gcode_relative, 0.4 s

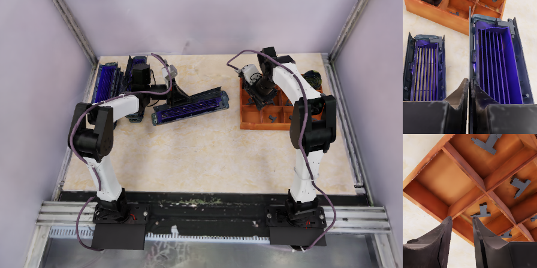R 409 -209 99, 20 21 -96, 71 -71 -1, 26. L 409 69 144, 18 -96 -20, -93 -23 27, 4. Camera -184 -40 956, 48 6 -88, 3 -100 -6

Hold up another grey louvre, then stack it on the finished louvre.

T1 G91 G1 X3.2 Y-21.8 Z-11.4 A-0.9 B0.9 C3.9 S26.0
T2 G91 G1 X0.6 Y0.1 Z-3.7 A-0.1 B-0.1 C-0.1 S0.0
